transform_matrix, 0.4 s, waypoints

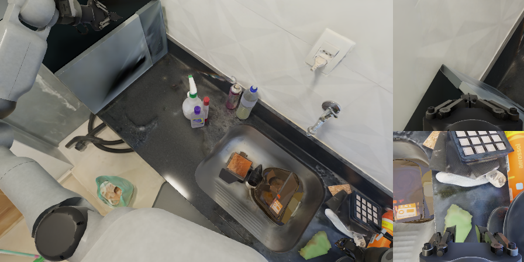R 213 -510 119, 10 -9 -99, -39 -92 5, 36. L 650 477 356, 75 -28 -60, -66 -31 -68, 0. Camera 123 -26 935, 34 14 -93, 37 -93 0
right matrix: 0.916 -0.388 0.101 0.213 -0.380 -0.920 -0.095 -0.510 0.129 0.048 -0.990 0.119; gripper: 0.036
left matrix: 0.001 -0.662 0.750 0.650 -0.909 -0.313 -0.275 0.477 0.417 -0.681 -0.602 0.356; gripper: 0.000

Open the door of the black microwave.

right matrix: 0.915 -0.389 0.103 0.213 -0.381 -0.920 -0.093 -0.511 0.131 0.046 -0.990 0.120
left matrix: -0.006 -0.663 0.749 0.660 -0.915 -0.299 -0.272 0.479 0.404 -0.686 -0.605 0.356
